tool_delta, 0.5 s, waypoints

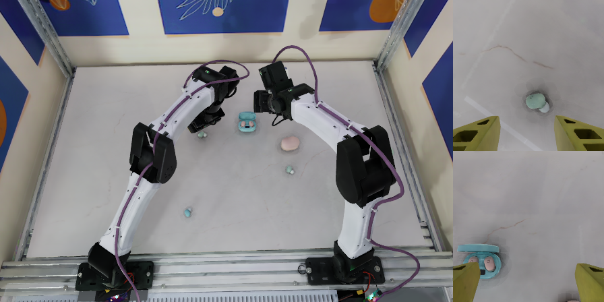R 131 824 656, 0 78 63, 100 0 0, 71. L -98 892 621, -29 94 18, 80 13 58, 37. Camera 959, -1 86 51, 100 2 0

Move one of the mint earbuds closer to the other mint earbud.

R500500500500500500499 L497503520500504472499
